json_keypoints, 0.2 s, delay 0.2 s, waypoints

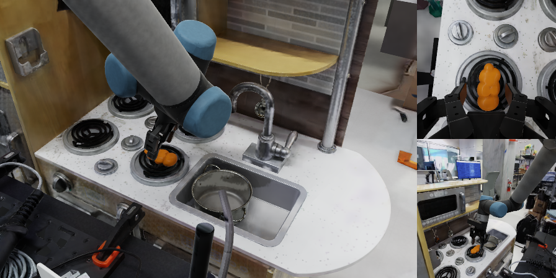R 608 22 71, -3 32 -95, 100 10 0, 56. Camera 21 -460 701, 66 40 -63, 52 -85 0
{"arm": {"points": [611.8, -16.1, 184.7, 570.3, 18.3, 70.9, 646.1, 25.7, 71.0]}}

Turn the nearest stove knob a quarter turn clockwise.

{"arm": {"points": [611.0, -12.5, 190.0, 569.9, 21.4, 75.9, 645.7, 29.0, 76.3]}}
